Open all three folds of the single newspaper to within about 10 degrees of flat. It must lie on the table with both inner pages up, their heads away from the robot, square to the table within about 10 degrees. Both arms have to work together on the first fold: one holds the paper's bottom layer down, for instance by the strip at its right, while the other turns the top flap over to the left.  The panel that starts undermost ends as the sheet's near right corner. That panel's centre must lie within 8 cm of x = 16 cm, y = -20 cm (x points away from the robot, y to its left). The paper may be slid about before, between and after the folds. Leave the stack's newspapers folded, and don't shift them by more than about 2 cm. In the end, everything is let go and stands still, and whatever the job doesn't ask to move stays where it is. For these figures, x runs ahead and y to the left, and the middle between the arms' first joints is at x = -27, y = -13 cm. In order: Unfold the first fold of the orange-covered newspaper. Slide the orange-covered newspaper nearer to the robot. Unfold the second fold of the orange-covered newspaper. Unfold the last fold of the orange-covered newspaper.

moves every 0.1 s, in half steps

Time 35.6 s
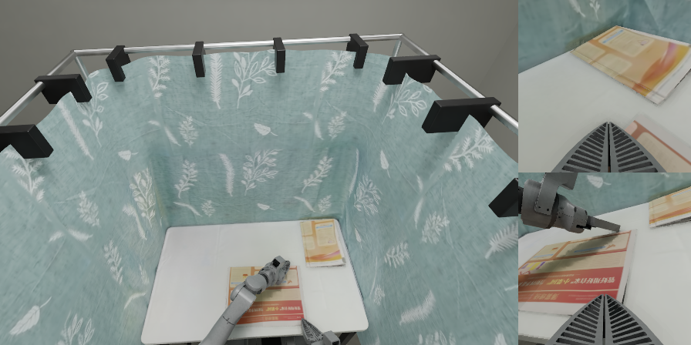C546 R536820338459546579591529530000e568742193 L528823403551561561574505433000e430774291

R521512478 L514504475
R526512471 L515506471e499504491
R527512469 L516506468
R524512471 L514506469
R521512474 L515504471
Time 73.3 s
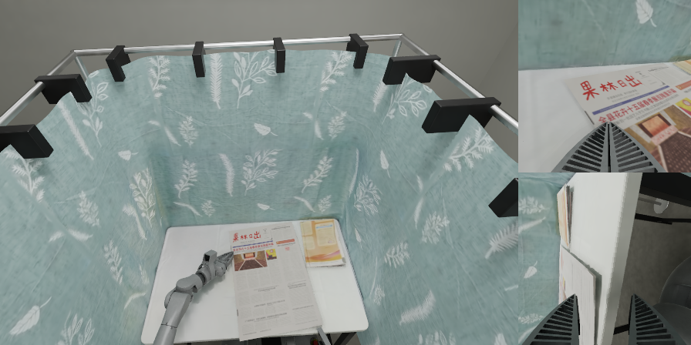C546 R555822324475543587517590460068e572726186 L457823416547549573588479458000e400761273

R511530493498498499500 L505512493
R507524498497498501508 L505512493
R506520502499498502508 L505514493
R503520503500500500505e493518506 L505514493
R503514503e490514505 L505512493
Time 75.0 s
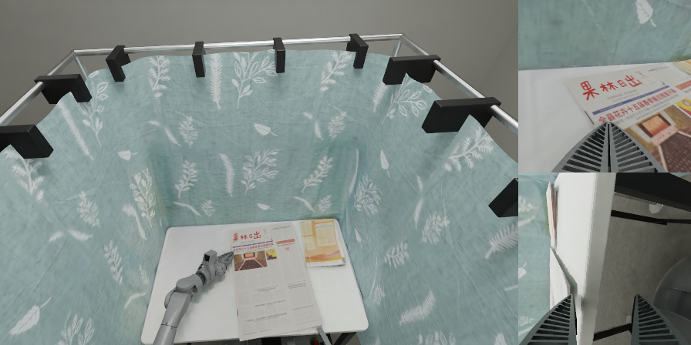C546 R557832326474544586518590459076e572735189 L457823416547549573588479458000e400761273

L505512493
L505512493
L505514493
R503498503 L505512493
R503498508 L505512493
R502496511 L505512493
R502496511 L505512493
R501496509 L505514493
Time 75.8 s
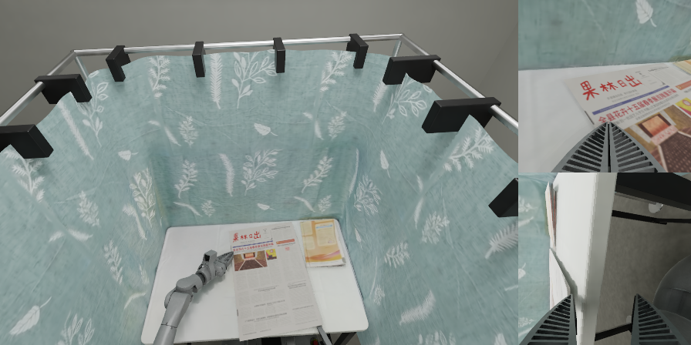C546 R557832327474544586517589459076e572736190 L457823416547549573588479458000e400761273

R501498509 L505512493
R500498506 L505512493
R500498506 L505512493
R500500500 L505512493
L505514493
L505514493
L505512493
R501498496 L505512493
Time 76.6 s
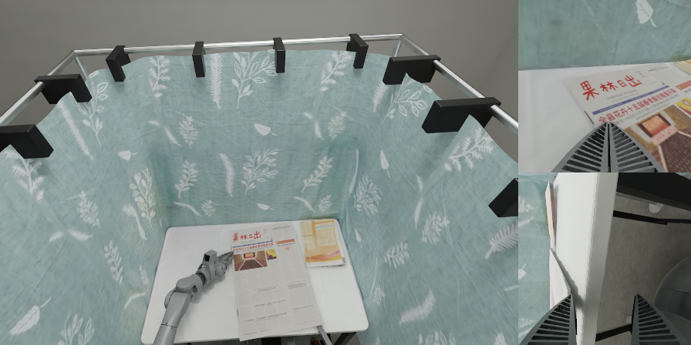C546 R557832328474544586517590459076e572736190 L457823416547549573588479458000e400761273

R500498494 L505514493
R500496494 L505514493
R502496494 L505512493
R503496497 L505512493
L505514493
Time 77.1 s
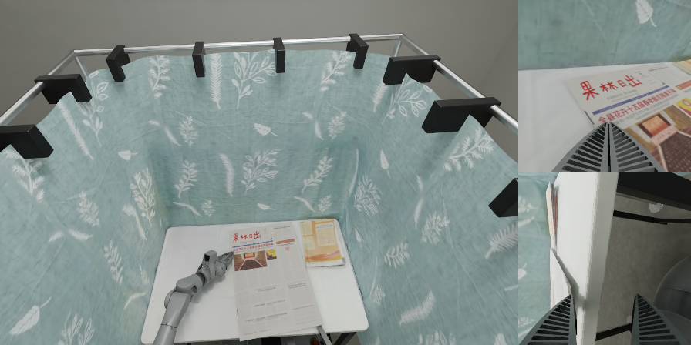C546 R557831327474544586517590459076e572736190 L457823416547549573588479458000e400761273

L505512493
L505512493
L505514493
L505512493
L505512493
L505514493
R499502502 L505514493
R499502504 L505512493
R499502504 L505512493
R498502506 L505512493
R498504506 L505512493
R498504506 L505514493
R499504504 L505512493
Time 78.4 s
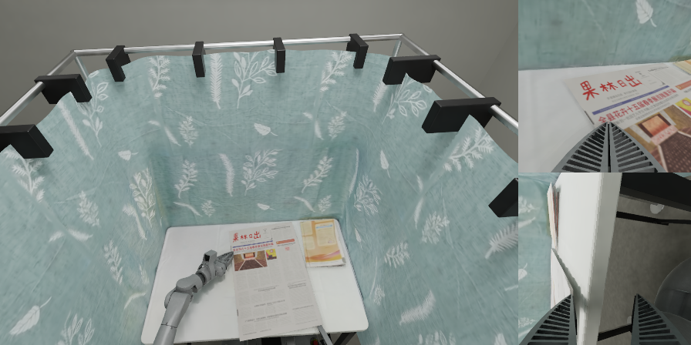C546 R557831328474544586517590460076e572736190 L457823416547549573588479458000e400761273

R499504504 L505512493
R500500500 L505512493
L505514493
L505512493
L505512493
L505514493
R498502499 L505512493
R496502499 L505512493
R494504500 L505512493
R490504498 L505512493
R489504500 L505514493
R493504502 L505512493
R492504503 L505512493
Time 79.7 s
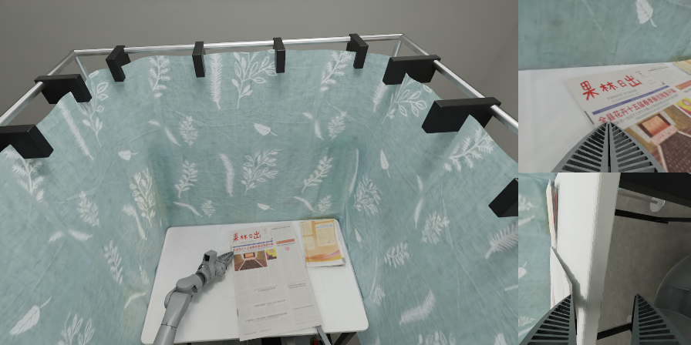C546 R555831328474544586517590459076e572736190 L457823416547549573588479458000e400761273

R492504503 L505514493
R490502505 L505512493
R486502503 L505512493
R486500503 L505514491
R486500503 L505514491
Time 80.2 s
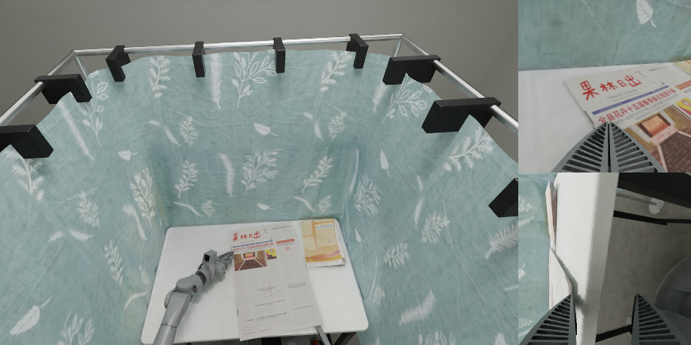C546 R555832328475545586517589459077e571736190 L457823416547549573588479458000e400761273

R486498503 L505514491
R492498503 L505514491
R493498502 L505514491
R493498502 L505514491
R493498502 L505514491
R493498502 L505514491
R494496498491498496500 L505514493
R494492493481498495500 L505514493
R495488492476500495500 L507516492
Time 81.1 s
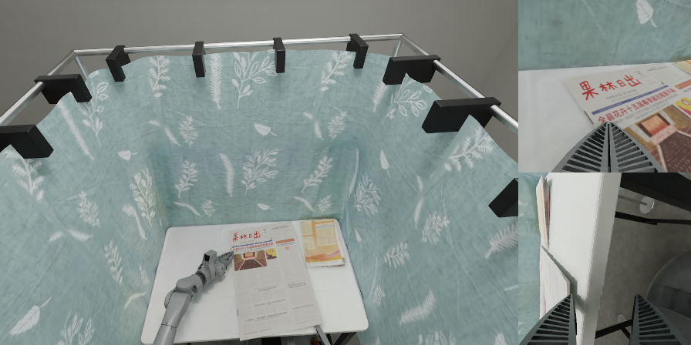C546 R555832328476551582520586452077e571734189 L457823416547549574588479458000e400761273

R493488491475500493500 L507516492
R496488494477500493500 L507514492
R495488496481500495500 L507514492
R492492499491500496500 L507514492
R491494501 L507514492
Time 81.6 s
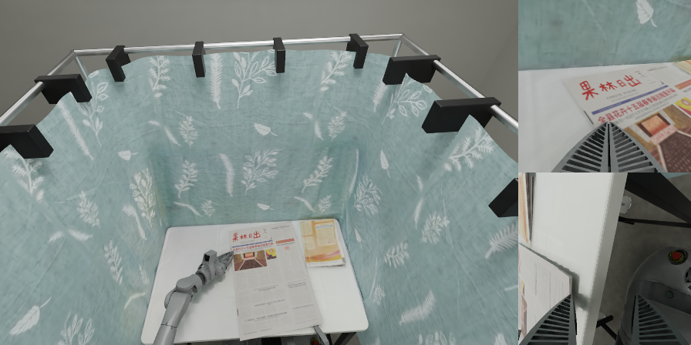C546 R554830326479567571524574438077e571732188 L457823416547549574588479458000e400761273

R491496501 L507514492
R492496503 L507514492
R490496503 L507514492
R488494504 L507514492
R488494504 L507514492
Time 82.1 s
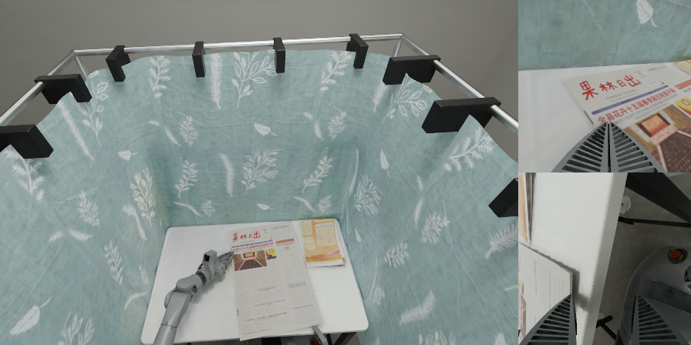C546 R552830326480567571524574437077e570732188 L457823416547549574588479458000e400761273

R487492506 L507514492
R485492505 L507514492
R485492505 L507514492
R485492505 L507514492
R487492506 L507514492
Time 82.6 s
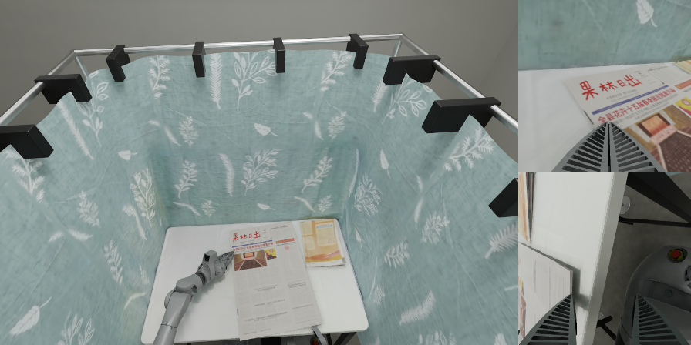C546 R551830326480567571524574437077e569732188 L457823416547549574588479458000e400761273

R489492507 L507514492
R489492507 L507514492
R489492507 L507514492
R489492507 L507514492
R489492507 L507514492
R490492505 L507514492
R494496500 L507514492
R500500496 L507514492
R515502495503496499500 L507514492
R530504494503494493500 L507514492
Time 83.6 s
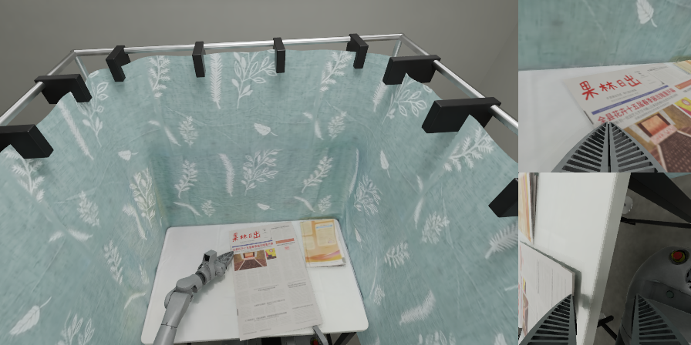C546 R553829325479566572526575439077e571731188 L457823416547549574588479458000e400761273

R536504496504494491500 L507514492
R535504498502494490500 L507514492
R520504499500496494500 L507514492
R515502501502496494500 L507514492
R519502501503496493500 L507514492
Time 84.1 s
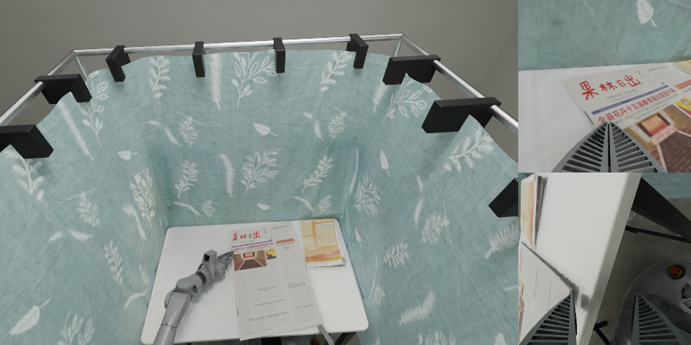C546 R560829326481566573534574442077e575731188 L457823416547549574588479458000e400761273

R519504501501496492500 L507514492
R513504500 L507514492
R510504502 L507514492
R511502504501498496500 L507514492
R511502506502498494500 L507514492
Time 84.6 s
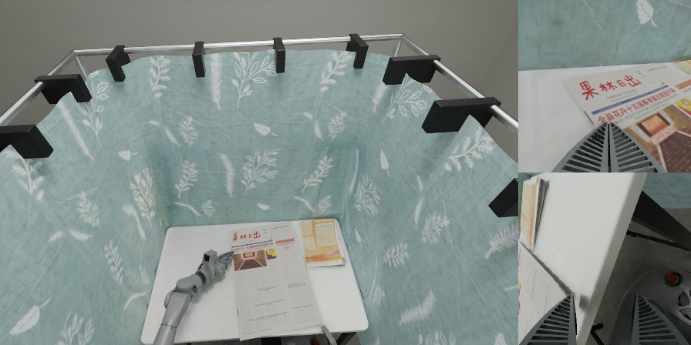C546 R563829326482566573538573443077e576731188 L457823416547549574588479458000e400761273

R512502507502498494500 L507514492
R512500509502498494500 L507514492
R510500508 L507514492
R507500505 L507514492
R504502501 L507514492
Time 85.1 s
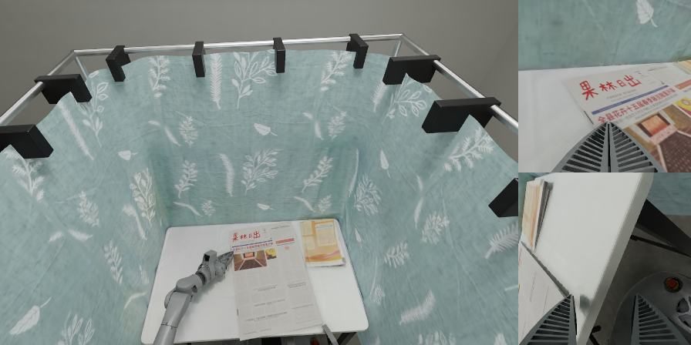C546 R565829327483566573540572444077e577732189 L457823416547549574588479458000e400761273

L507514492
L507514492
L507514492
L507514492
L507514492
L507514492
R500498504 L507514492
R499498508 L507514492
R499498508 L507514492
R497498507 L507514492
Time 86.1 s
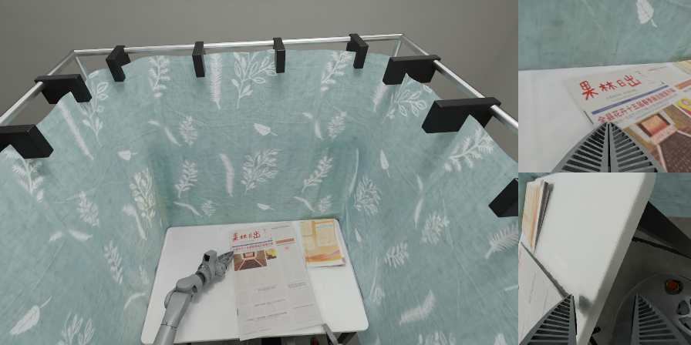C546 R565829328484566573541572444077e577733189 L457823416547549574588479458000e400761273

R498498506 L507514492
R496498505 L507514492
R497500503 L507514492
R497500503 L507514492
R500500500 L507514492
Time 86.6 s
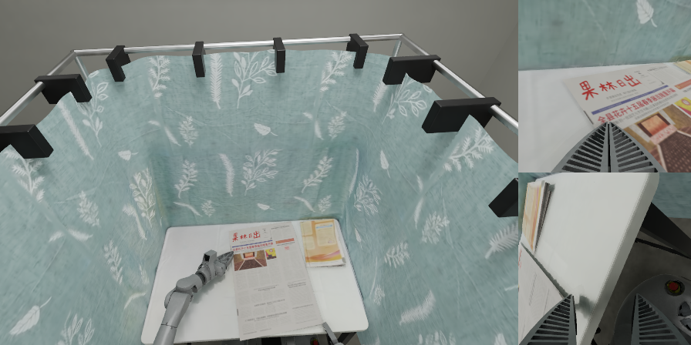C546 R565829329484566573541572444077e577734190 L457823416547549574588479458000e400761273

L507514492
L507514492
R501498496 L507514492
R500498494 L507514492
R500500496 L507514492
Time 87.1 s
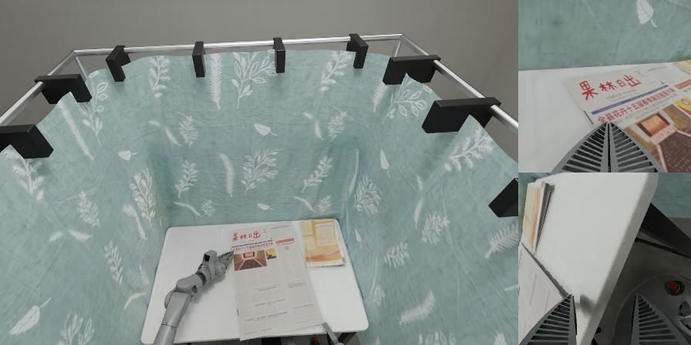C546 R565829329483566573541572444077e577733189 L457823416547549574588479458000e400761273

L507514492
L507514492
L507514492
R498500499 L507514492
R496500500 L507514492
R495498502 L507514492
R493496502 L507514492
R493496502 L507514492
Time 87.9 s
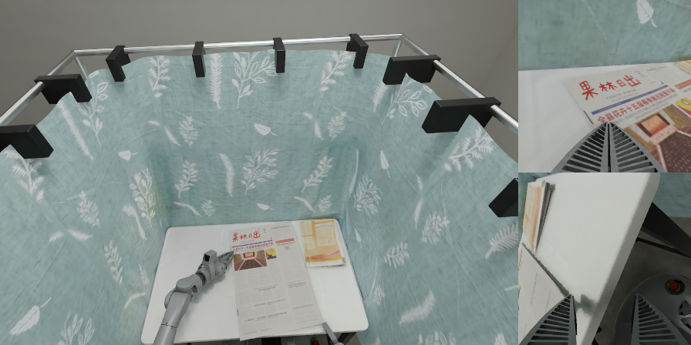C546 R565829329483566573541572444077e577733189 L457823416547549574588479458000e400761273

R493496502 L507514492
R491496501 L507514492
R489494500 L507514492
R487494500 L507514492
R485494499 L507514492
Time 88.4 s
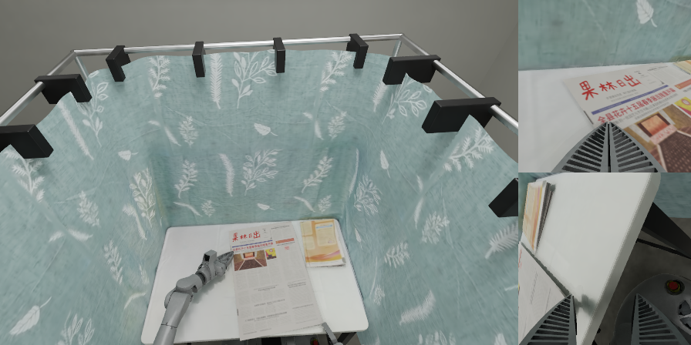C546 R565828329484567573541572444077e577733189 L457823416547549574588479458000e400761273

R484496498 L507514492
R481496499 L507514492
R481494499 L507514492
R478492500 L508514490
R478492500 L508516490
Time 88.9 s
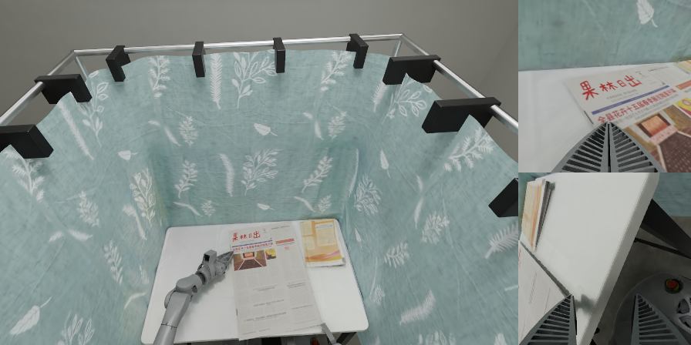C546 R563828328485567573541571443076e576732189 L456823416546549574588479458000e400761273

R478492502 L508516490
R478492502 L508516490
R478490502 L510516491
R482490504 L511516489
R483492504 L511516489
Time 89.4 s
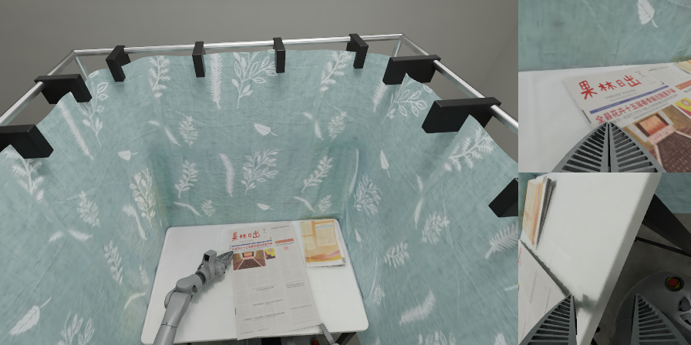C546 R562828328485567573541571443076e575731188 L456823416546549574588479458000e400761273

R486494503 L511516489
R486494503 L511516489
R488494504 L511516489
R488494504 L511516489
R488494504 L511516489
R488494504 L511514489
R491494495 L511514489
R494494487 L510516491
R498458482505494498480 L508516490
R503424480507488494480 L508516490
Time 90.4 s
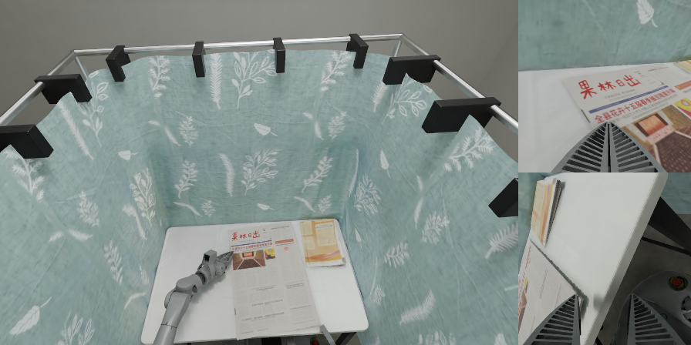C546 R561824327483565574542573446065e575727187 L457823416546549574588479458000e400761273

R490442492507482492467 L508514490
R474474505507480492478 L508514490
R465490532510482491474e508538512 L508514490
R453492551509484493485e502566518 L508514490
R454494555508488495493 L508514490
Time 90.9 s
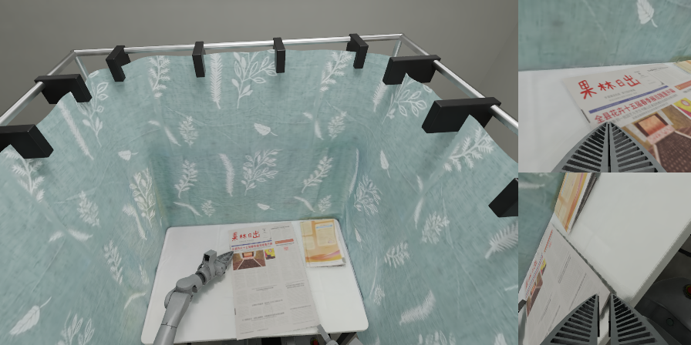C546 R554816332476561575555573459013e579729188 L457823416547549574588479458000e400761273

R455494558508490495495 L508514490
R452496559506490496495 L508514490
R455496558506490496500 L508514490
R467498554508492497500 L508514490
R480502548506494496500 L508514490
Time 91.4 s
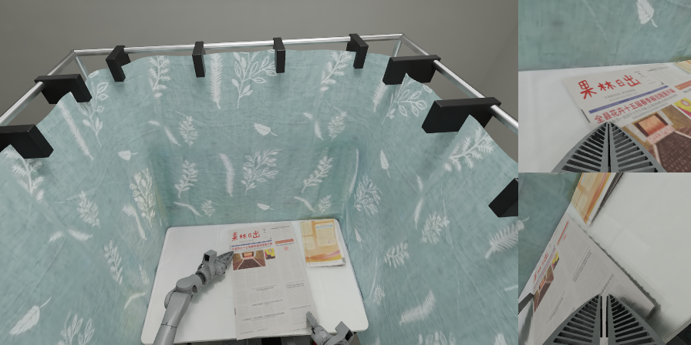C546 R544815344472558576560573466006e581745196 L457823416547549574588479458000e400761273

R484508543503496497500 L508514490
R483508540503496497500 L508514490
R488504527 L508514490
R490506522503498499495 L508514490
R491512518503498499495 L508514490
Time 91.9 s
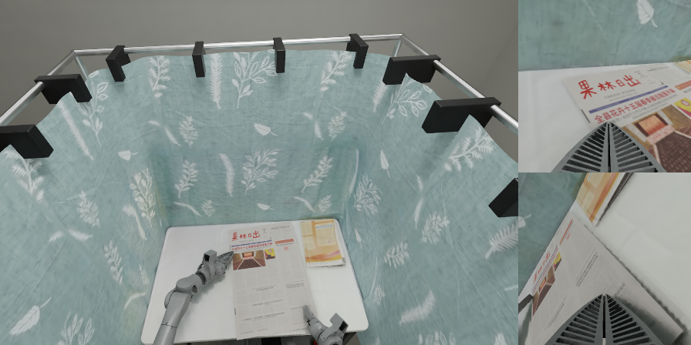C546 R541818352472557577562572469000e581755203 L457823416547549574588479458000e400761273

R491512518 L508514490
R493506512 L508514490
R498508506 L508514490
R497514501 L508514490
R497512501 L508514490
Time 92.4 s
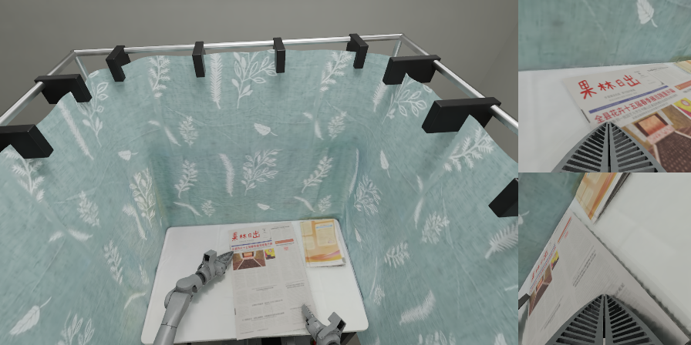C546 R540820353471557577563572470000e580757204 L457823416547549574588479458000e400761273

R499508502 L508514490
R501510503 L508514490
R501514503 L508514490
R502512501 L508516490
R502508501 L508516490
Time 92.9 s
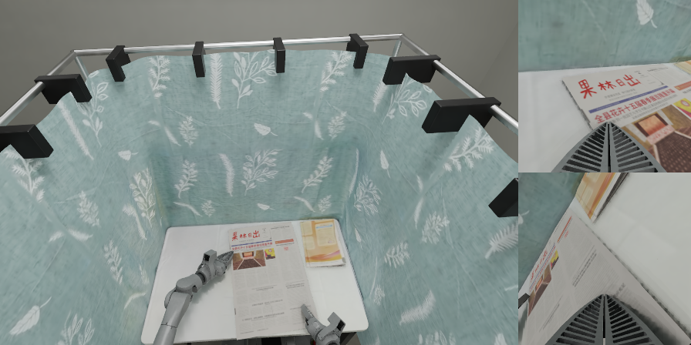C546 R540821354471556577563572471000e580757205 L457822416547549574588479458000e400761273

R502508501 L508518490
R502506501 L508518490
R503506499 L508518490
R503506499 L508518490
R503506499 L508518490
R503506499 L508518490
R499506491 L512516492
R496506483 L515516493
R490508470 L521514495
R486510465 L523510496
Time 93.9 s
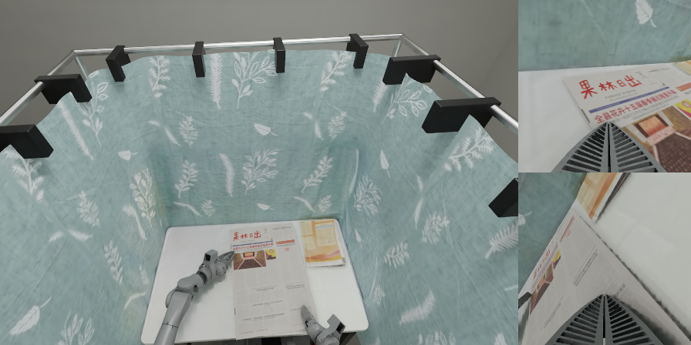C546 R539821352472556578563572471000e579755202 L458822417547549574588479458000e401761273

R487512472 L518510496
R490510475 L516512497
R490510475 L516512497
R490510475 L514512497
R491508479 L511512498
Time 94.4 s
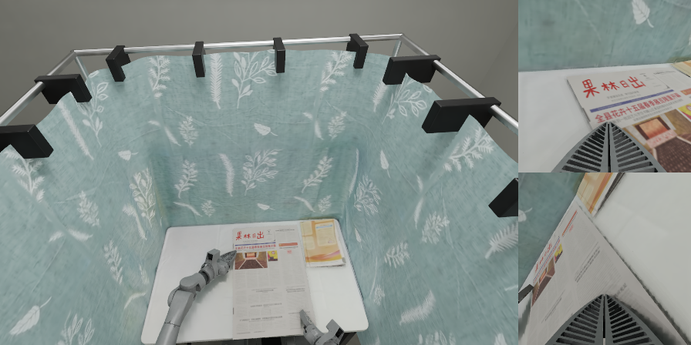C546 R537821347471556578563572471000e578751199 L461822417547549573588478458000e402762274

R493510485 L508512497
R493510485 L508512497
R494508483 L508512497
R493508480 L510512497
R493510480 L510512497
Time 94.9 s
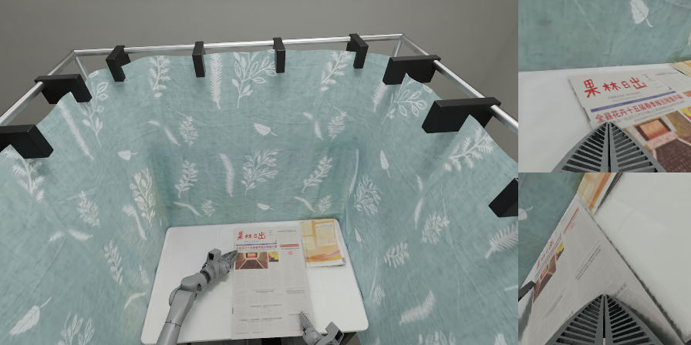C546 R536821345471556578563572471000e578749198 L462822417547549573588478458000e402762275

R495510485 L507512498
R495510490 L505512498
R497510490 L503512497
R497510490 L502512494
R497510492 L502512494
R497510492 L503512497
R497510492 L501512496
R497510492 L502512494
R497510492 L502512494
R499488487498508512514 L502492490
R499468480495518524507 L502474484
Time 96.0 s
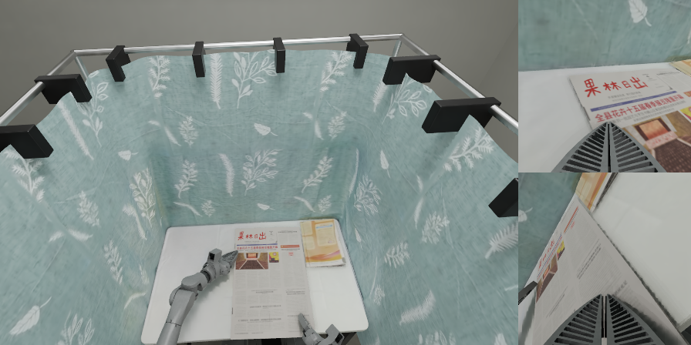C546 R536819343471555578557575468005e577746196 L462821416547550573588478458000e402762274

R505468481496522528507 L502470460498498499500
R507482481496522528500 L502476439497496497500
R507494488498514516500 L505496448
R508498486498514516508 L505504446496496499500
R509496482496516522508 L501494436496492499500
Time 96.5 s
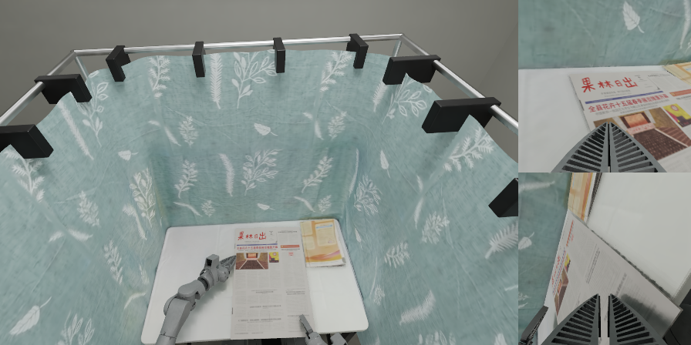C546 R537815340472551581535584459011e571738191 L461815405545550574589476462000e400763262

R511498483496514518500 L508500434495496496500
R513498483496514518507 L508506433495496496500
R514496480496518522507 L503504429495492496500
R515498482496516518500 L508504434495494496500
R516500480496514518507 L508506433495494496500
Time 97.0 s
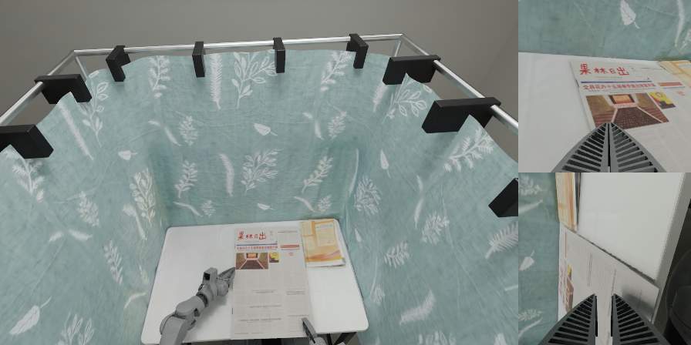C546 R539814335473549583514587453020e567731188 L461814389542551575591473468000e401763246

R514496480496516522507 L505504429496492494500e522506425
R516502480496514518500 L508508434496494494500e523506434
R517502483496514518507 L506510434495494496500
R518502481496516522506 L501508430495492496500
R513502482496512518500 L504508438495492496500
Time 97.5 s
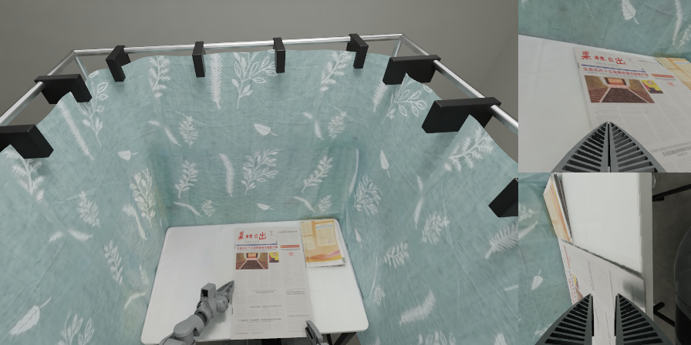C546 R542813331475546585492586450029e565726186 L462815373539553576591468475000e406762229

R512504481496512518507 L506508438496492494500
R512500479496514522507 L504508433496492494500
R512504481497512518500 L502510439498492495500
R512506479497512520507 L500512449499494497500
R515506476495514524506 L500514455498496499500
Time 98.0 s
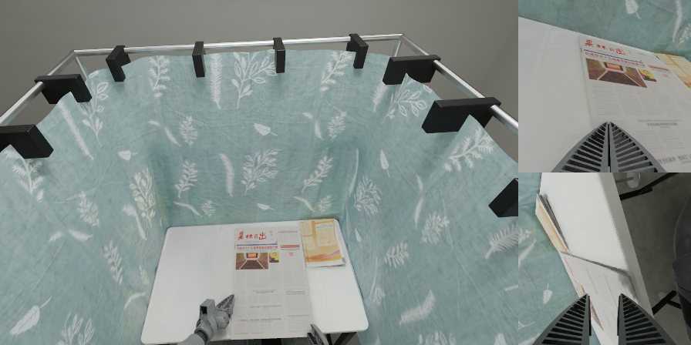C546 R545813327476544587469581451037e565722185 L463818359537553576591464481000e410757214

R510506480497510518500 L499510468
R512508481497512520506 L497512480
R514510480495516526506e490494498 L497514486
R510510485496510516500 L497512490
R509510493496508516506 L500512496
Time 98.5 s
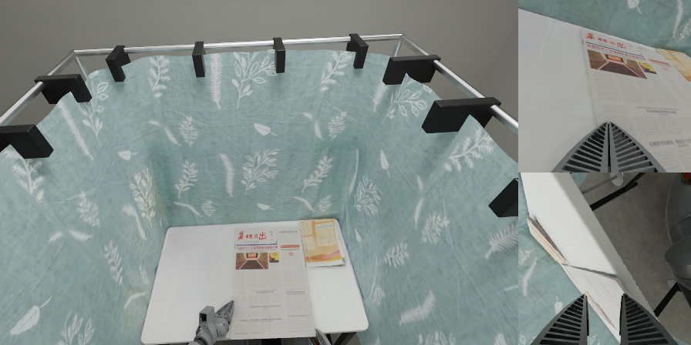C546 R548814323477542588452574452043e564720185 L463820354537553576591464481000e411754209

R510512495496512522505 L500512500
R506512496496508518500 L500510500
R504510501498506512500 L499508502
R500510504498504510500 L499506502
R499512504496504509500 L499506502
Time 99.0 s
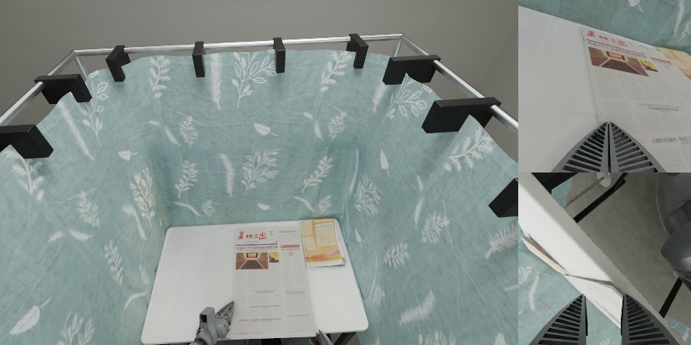C546 R550817323478542588438564454046e564722185 L463822354537553576591464481000e411755209

R500512504496502509500 L500508500e510508497
R503512503498504510500 L500510500e510508497
R499506502e492510503 L498510499
L498510499
L498510499
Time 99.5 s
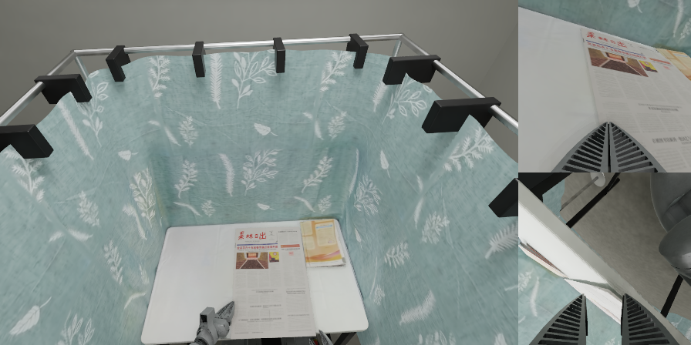C546 R550819323478542588433559455046e564724186 L463822354537552577591464481000e413755209

L499510497
L499510497
L499508497
L497508497
L497510497
R502502507 L499512497
R504504512 L499514497
R505504515 L497512497
R504502517 L497512497
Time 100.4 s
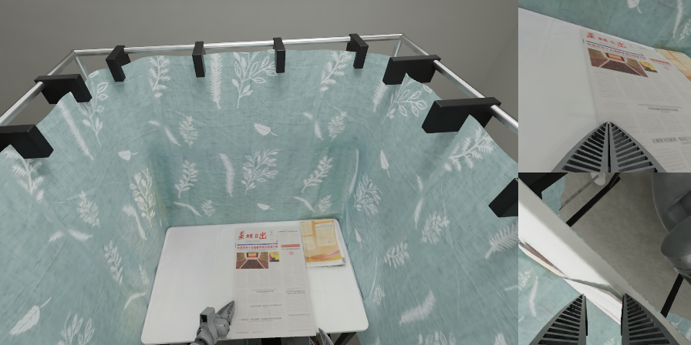C546 R550819325477542588434560455046e563726186 L463823355537552577591464481000e413756209

R504498512 L497514497
R505492508 L497514497
R503470508499500497500 L498512495
R503448510498500495500 L498514495
R499436508 L498514495
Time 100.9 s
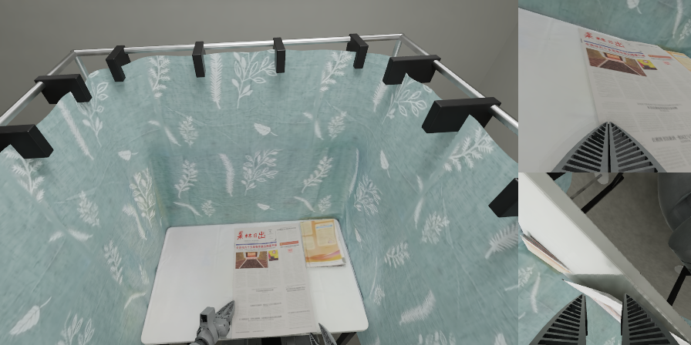C546 R550812328477543588436561454047e563723186 L463822355537552577591464481000e413756209

R496432505500500496500 L496514494
R497456501 L496514494
R493458502498496493500 L496514494
R486446503500492487500e480456497 L495514496
R490460503501496492500e479468499 L495514496
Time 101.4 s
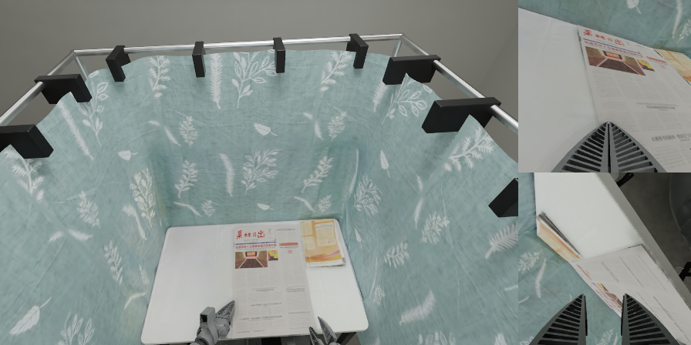C546 R548798330477543587442566452047e561714184 L463822355537552577591464481000e413756209

R494480500507490488500 L496514494
R491482501511482476500 L496514494
R487480500515480471500 L495514496
R487478501517480472500 L495514496
R487482500516478474500 L496514494
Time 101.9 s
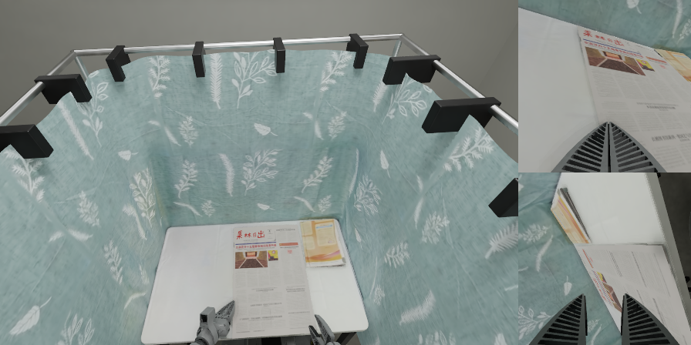C546 R546794330472539588467582453047e563713184 L463822355537552577591464481000e413756209

R487482500516478474500e502506501 L496514494
R485482499516480474500e493506502 L495514496
R489482500518482475500 L495512496
R489482500519482473500 L496512494
R485484499519482473500 L496514494
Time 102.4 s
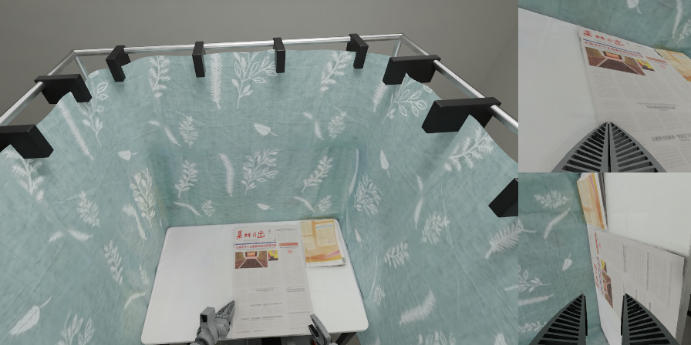C546 R543790330466534588495592462047e564714184 L463823355537552577591464481000e413756209

R487484500520482475500 L495514496
R487486500520482475500 L495512496
R486488497521482474500e491514501 L496512494
R490488498520484475500e487514501 L496514494
R496492500511492487500 L495514496
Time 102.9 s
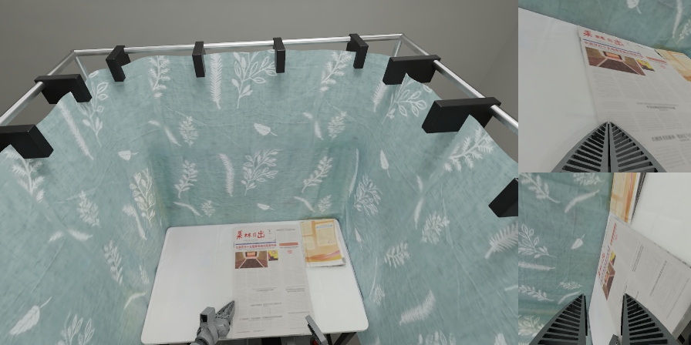C546 R539787329459528587524595481047e565716184 L463823355537552577591464481000e413756209

R496494500514490486500 L495512496
R493494497519486477500 L496512494
R494494498523486474500 L496514494
R494492500523486474500 L495514496
R496494500514492486500e492514503 L495512496
